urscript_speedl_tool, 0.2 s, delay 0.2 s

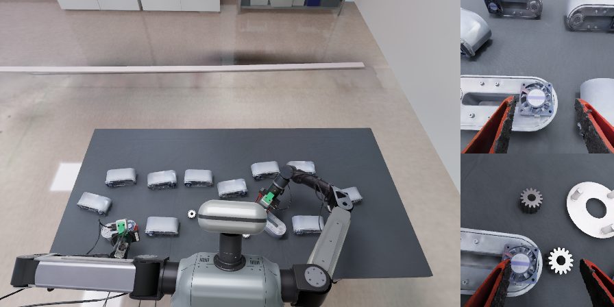R 180 1197 507, -50 74 -45, -78 -16 61, 57. L -434 1201 400, -13 60 79, 99 -1 17, 57. Camera 1303, 2 82 57, 100 -2 0

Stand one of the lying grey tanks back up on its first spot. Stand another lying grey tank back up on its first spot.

speedl(in_tool([-0.019, 0.053, 0.013, -0.05, -0.53, -0.46]), a=5) # right
rq_move(107) # right
speedl(in_tool([-0.015, 0.028, -0.017, -0.06, 0.07, 0.05]), a=5) # left
rq_move(106) # left
